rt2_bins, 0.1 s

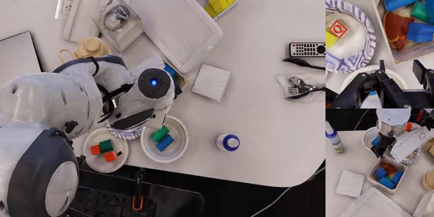R 434 -128 101, -4 -3 -100, 63 -77 0, 49. Camera 338 -153 1177, 8 1 -100, 17 -98 0

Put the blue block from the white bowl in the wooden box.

0 118 126 127 126 129 132 114
